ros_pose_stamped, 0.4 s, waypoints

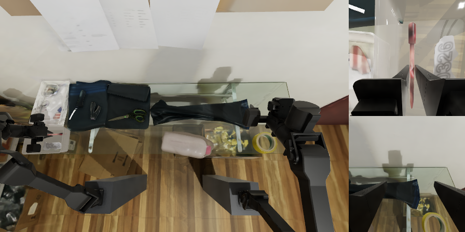R 350 -349 285, 77 1 -64, 0 -100 -1, 85. L 300 629 23, 10 -27 -96, -99 -7 -8, 8. Camera 135 -37 861, 30 2 -95, 0 -100 -2
right_pose: {position: {x: 0.3495, y: -0.3492, z: 0.2855}, orientation: {x: -0.905, y: 0.001, z: -0.426, w: 0.004}}
right_gripper: {position: 0.0849}
left_pose: {position: {x: 0.2998, y: 0.6289, z: 0.0230}, orientation: {x: 0.721, y: -0.679, z: 0.127, w: 0.064}}
left_gripper: {position: 0.0081}

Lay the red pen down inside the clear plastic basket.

right_pose: {position: {x: 0.3495, y: -0.3492, z: 0.2854}, orientation: {x: -0.905, y: 0.001, z: -0.426, w: 0.004}}
left_pose: {position: {x: 0.2990, y: 0.6286, z: 0.0271}, orientation: {x: 0.721, y: -0.679, z: 0.127, w: 0.064}}
left_gripper: {position: 0.0186}
